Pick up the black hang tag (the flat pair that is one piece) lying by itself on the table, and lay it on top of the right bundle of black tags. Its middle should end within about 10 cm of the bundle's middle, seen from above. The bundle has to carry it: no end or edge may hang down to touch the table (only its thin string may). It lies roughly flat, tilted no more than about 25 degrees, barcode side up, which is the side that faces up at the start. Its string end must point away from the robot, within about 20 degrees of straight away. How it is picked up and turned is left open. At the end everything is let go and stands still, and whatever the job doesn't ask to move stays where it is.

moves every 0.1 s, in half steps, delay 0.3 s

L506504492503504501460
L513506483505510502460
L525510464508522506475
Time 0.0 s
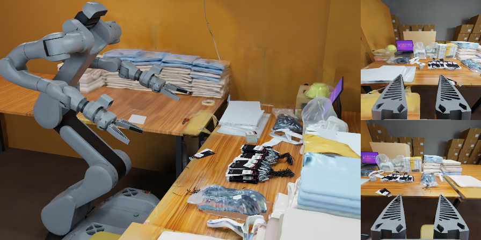C520 R452667656586542470468498405119e311611728 L502662780589534470468501405119e348612834

L533512448512530509500
L537510443513534508500
L537508443513536508500
L534508446514536510500
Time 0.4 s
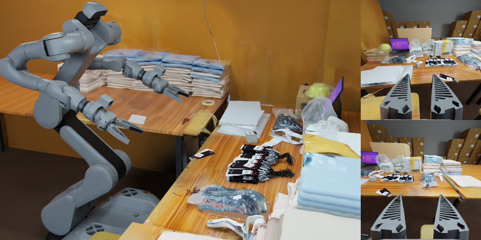C520 R452667656586542470468498405119e311611728 L506665774583541461455505411075e357621839

L533508450514536510500
L533508455514536510500
L530508460514536510500
L529508462516534509500e659480548
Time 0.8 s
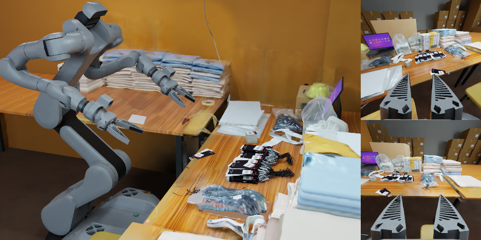C520 R452667656586542470468498405119e311611728 L511669763566551446433508426075e383634848

L530508464516534509500e657458542
L527510469517536511500
L529508473517534511500
L529506475516534509500
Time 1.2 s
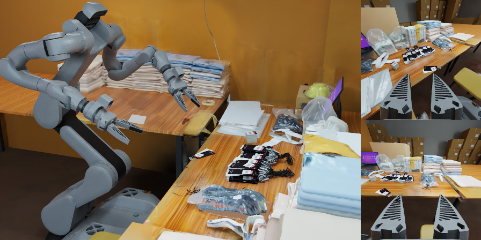C520 R452667656586542470468498405119e311611728 L514672754546562436416507446075e413633856

L531504474515534507500
L533502474515534507500
L536498475515532505500
L540490475514532504500e611418465
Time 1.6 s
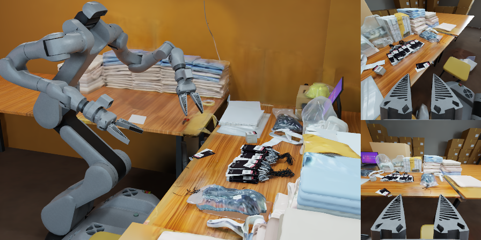C520 R452667656586542470468498405119e311611728 L516678746517574435403500474075e444618858

L542486475514532504500e606430452
L550478474511532502500
L548478466509534501500
L539484459509534501500
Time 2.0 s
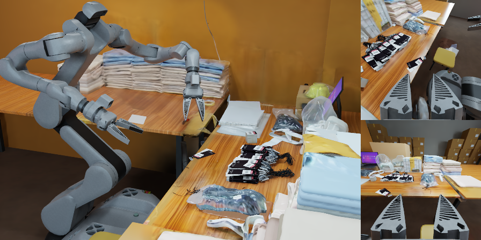C520 R452667656586542470468498405119e311611728 L516683741496581441400493496075e463608851

L532488457510534503500e580460415
L527492455508534504500e577434412
L536488458507532502500
L536486458508532499500
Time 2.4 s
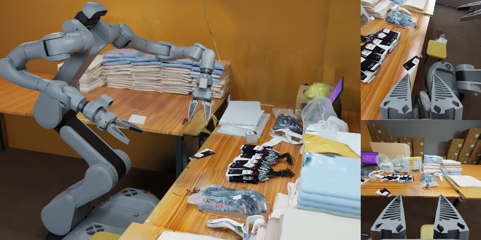C520 R452667656586542470468498405119e311611728 L518686736477585453403485520075e480599836

L535488454508534497500
L534494452504534494500
L535496449504534492500
L523506452504532492500e500456343
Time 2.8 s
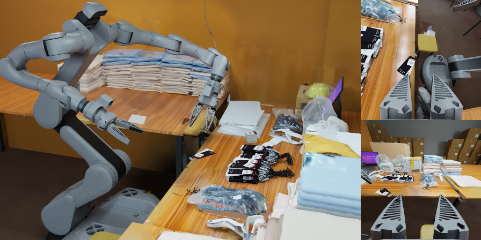C520 R452667656586542470468498405119e311611728 L521691729462587469413478544075e493585809

L526504448502528489500
L520516448499526485500
L511524454497524484500
L504532469498518488500
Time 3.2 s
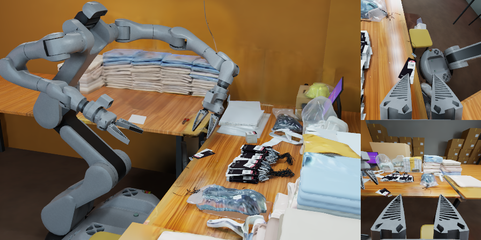C520 R452667656586542470468498405119e311611728 L524695724460589479421478558075e495579787

L500524483499512492500e491508467
L500520487497506491500e497492492
L506510481492506488500
L506510487492504490500
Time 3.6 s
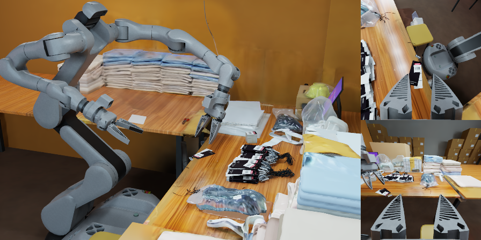C520 R452667656586542470468498405119e311611728 L525701717466592483428486568075e493580776

L506512494497502492500
L504508494498502494500
L505508496497502492500
L505510496497502492500
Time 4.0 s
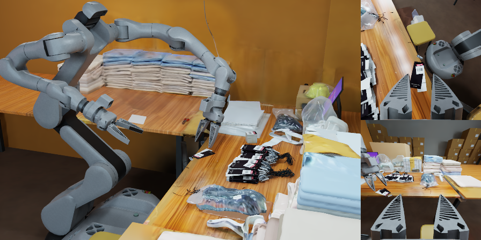C520 R452667656586542470468498405119e311611728 L526703714471593480430493571075e493578777

L505508496498502494500
L506508498498502494500
L504504501
hold
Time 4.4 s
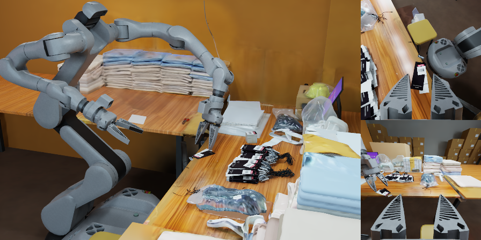C520 R452667656586542470468498405119e311611728 L526705712475594478431498572075e493577779

L505500502
L504500501
L505500502
hold
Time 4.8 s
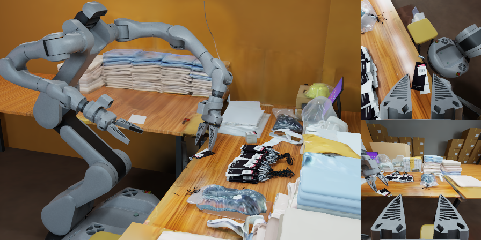C520 R452667656586542470468498405119e311611728 L526706713476594478431499572075e494577779

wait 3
L500504500
L500510500
L500510500
L497512499
L495512498
L492510496
L494510496
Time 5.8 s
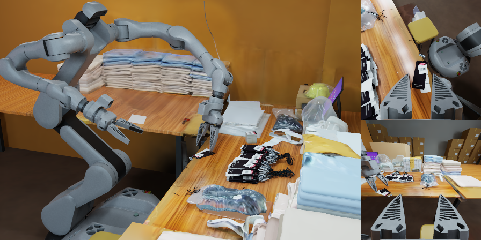C520 R452667656586542470468498405119e311611728 L528707713476595478430499572075e494578779

L496512495498504501500
L494510496
L492510496
L494512496
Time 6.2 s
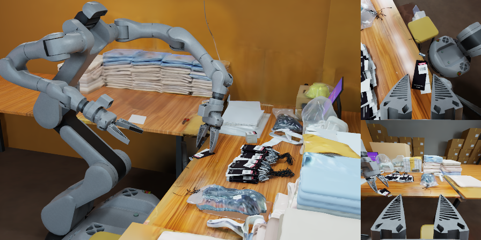C520 R452667656586542470468498405119e311611728 L528709713476595478431500572075e493579778

L494508496
L492506496
L495508498
L495508498
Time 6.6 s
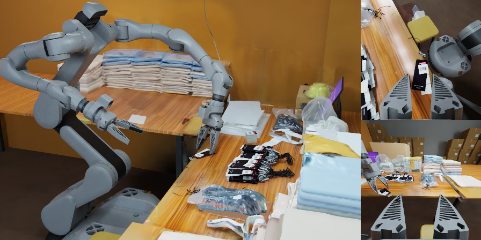C520 R452667656586542470468498405119e311611728 L527711713476595478431500573075e493581777

L494508496
L494506496e495502487
L494504496
L499498490
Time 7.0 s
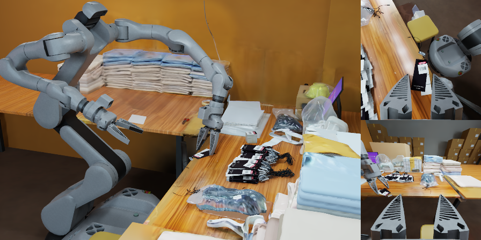C520 R452667656586542470468498405119e311611728 L527713713476595478431499573075e493582776

L497502492
L494504496
L492504496
L494504496
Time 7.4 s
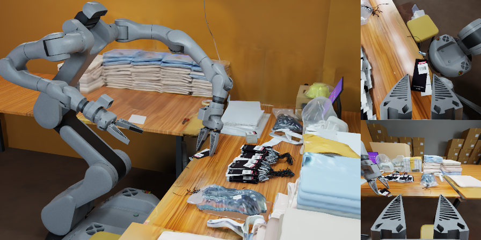C520 R452667656586542470468498405119e311611728 L528713713476595478432500573075e492582775

L492506496
L500500500
hold
hold
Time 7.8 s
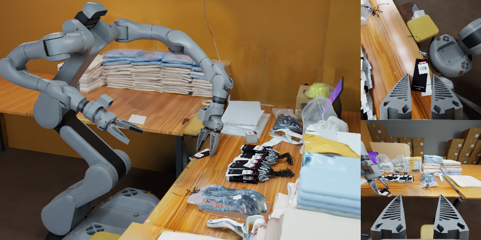C520 R452667656586542470468498405119e311611728 L528713713476595478432500573075e492583775

L492500496
L492500496
L495500498
L496500499
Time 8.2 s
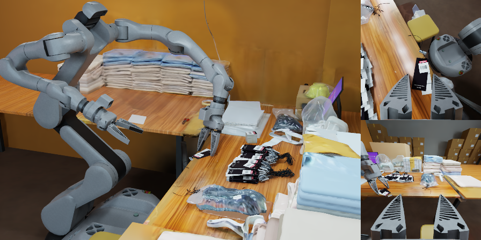C520 R452667656586542470468498405119e311611728 L528713713476595478431500573075e492583775

L497500499
hold
L499502498
L499504498
L498506501
L500500500
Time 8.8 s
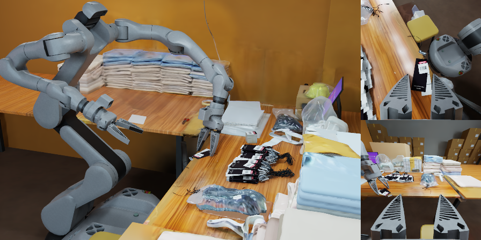C520 R452667656586542470468498405119e311611728 L528713713476594478432500573075e492583774

hold
L500498500
hold
hold
L504500501
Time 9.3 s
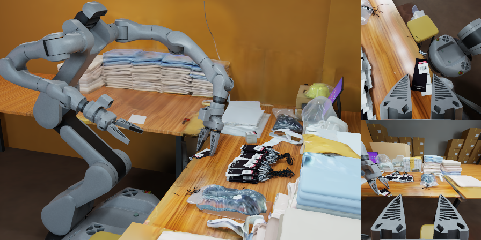C520 R452667656586542470468498405119e311611728 L528713713475594478432499573075e492584774

L504500501
L504498501500500500495
L503500501500500500495
L498500501500500500492
L497500499500500500492
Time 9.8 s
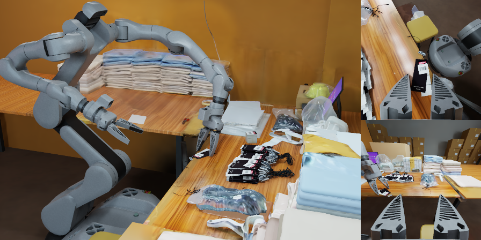C520 R452667656586542470468498405119e311611728 L528713713476594478432500573072e492584774

L502500499500500500492
L502500499500500500492
L498500501500500500492
L497500499500500500492
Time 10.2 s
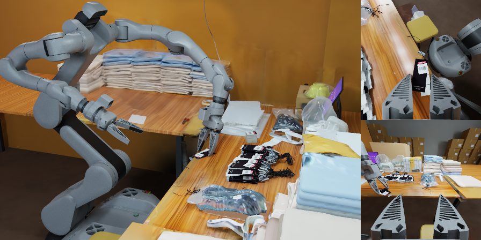C520 R452667656586542470468498405119e311611728 L528713713476594478432500573060e492583774

L500500500500500500495
L501500502500500500495
L501500502500500500506
hold
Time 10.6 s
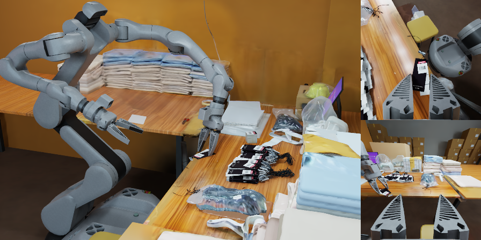C520 R452667656586542470468498405119e311611728 L528713713476594478432500573059e492583774

hold
hold
L500490500501494502500
L501478497501488502500
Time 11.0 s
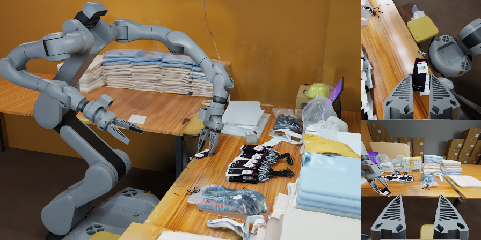C520 R452667656586542470468498405119e311611728 L528713713476594478432500573059e492582775

L512466492499474503500
L517460488497464503500
L523462486496462501500
L524466483496462501500
L525470481497462503500
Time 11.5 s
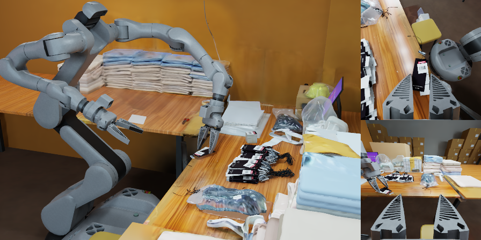C520 R452667656586542470468498405119e311611728 L529707711478593472419498558059e494577780

L527474480497462503500
L529478479496462501500
L528480477496462501500
L530482477497462503500
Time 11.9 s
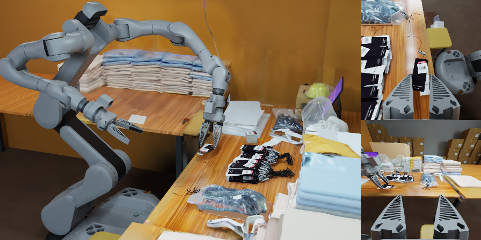C520 R452667656586542470468498405119e311611728 L532702707483592465407497537059e494572784

L530484477497462503500
L530488477496462501500e503510516
L527492476496462501500e503514516
L524502483499462503500
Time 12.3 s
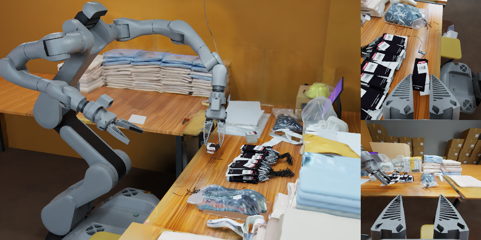C520 R452667656586542470468498405119e311611728 L538698701492590458401496510059e495571786

L525502481499464503500
L525500474496464501500
L527500476496462501500
L526504476496462501500
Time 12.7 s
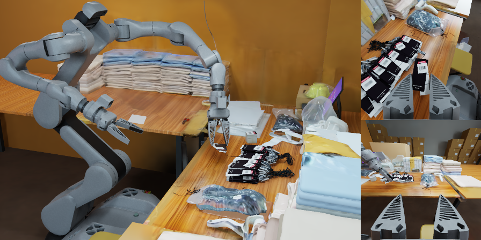C520 R452667656586542470468498405119e311611728 L544695694504589454402495483059e495573788

L526506476496464499500e501536497
L524508477497464499500e501540496
L521514480498462501500
L519516476496464501500
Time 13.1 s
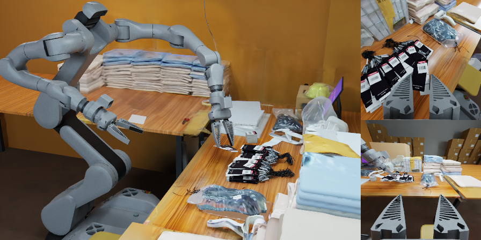C520 R452667656586542470468498405119e311611728 L551693687517586453410495457059e495577787

L524512472496464499500
L525510470495462498500
L523512469495462498500
L520516472495464498500
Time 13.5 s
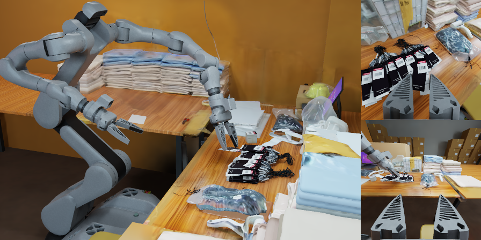C520 R452667656586542470468498405119e311611728 L556694683530585457425493434059e494583784

L520514472497464497500
L518516473497462497500
L512516475495466498500e476536449
L504514482497478499500e482526466
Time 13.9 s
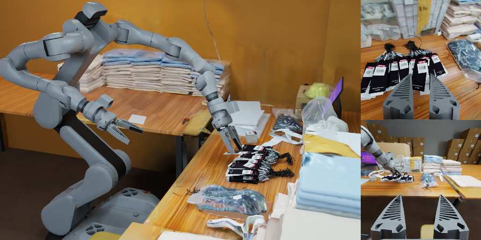C520 R452667656586542470468498405119e311611728 L562696678543583465446493416059e492590777

L501520491500488500500
L502518493500492500500
L504514494499492498500
L504512494499492498500
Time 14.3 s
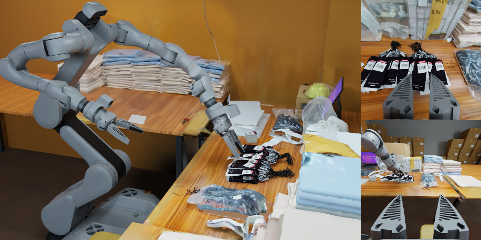C520 R452667656586542470468498405119e311611728 L564699674550582471461492408059e489594769

L505512496499494498500
L505512496499494498500
L504512494500494500500
L502508495
